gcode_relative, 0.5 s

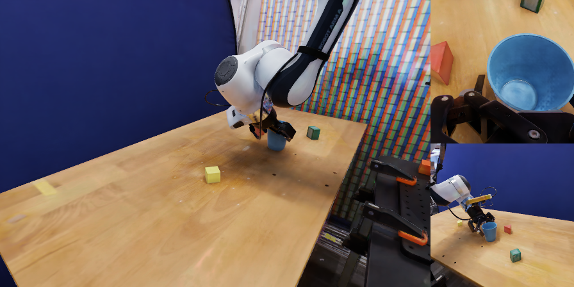R 500 -94 46, -14 -75 -64, -98 18 0, 88. Camera 242 600 330, 54 -73 -41, -79 -61 3

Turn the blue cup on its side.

G91 G1 X0.2 Y-0.1 Z0.4
